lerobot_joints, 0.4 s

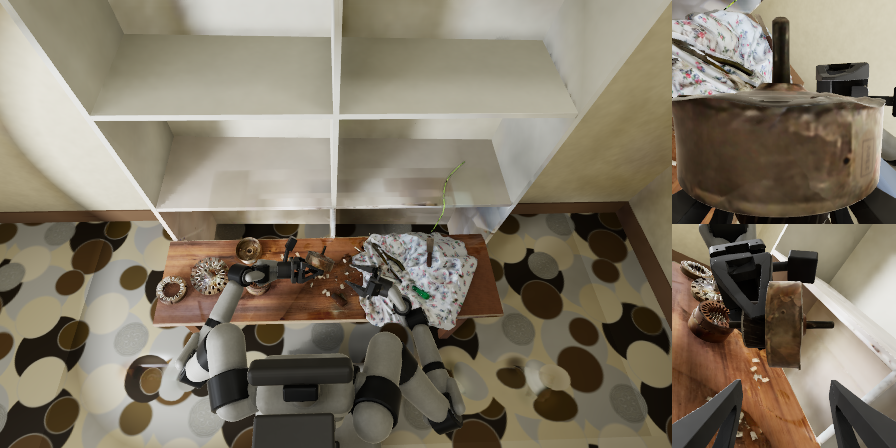R joints 31 48 9 -123 15 -37 -47, 373 -128 189, 44 90 0, 76 -37 53, 54. L joints 1 33 -14 -119 54 55 -42, 401 -19 171, 8 -98 -18, -62 -19 76, 51. Camera -121 -45 1342, 51 -3 -86, -4 -100 1
{"right_j1.pos": 30.6, "right_j2.pos": 47.9, "right_j3.pos": 9.0, "right_j4.pos": -122.7, "right_j5.pos": 14.7, "right_j6.pos": -36.9, "right_j7.pos": -47.5, "right_grip.pos": 60, "left_j1.pos": 1.0, "left_j2.pos": 33.2, "left_j3.pos": -13.7, "left_j4.pos": -118.6, "left_j5.pos": 54.2, "left_j6.pos": 54.8, "left_j7.pos": -41.8, "left_grip.pos": 56}

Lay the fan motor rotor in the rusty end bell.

{"right_j1.pos": 26.4, "right_j2.pos": 42.5, "right_j3.pos": 3.2, "right_j4.pos": -119.1, "right_j5.pos": 10.9, "right_j6.pos": -38.1, "right_j7.pos": -46.7, "right_grip.pos": 61, "left_j1.pos": 1.0, "left_j2.pos": 33.2, "left_j3.pos": -13.7, "left_j4.pos": -118.6, "left_j5.pos": 54.2, "left_j6.pos": 54.8, "left_j7.pos": -41.8, "left_grip.pos": 11}
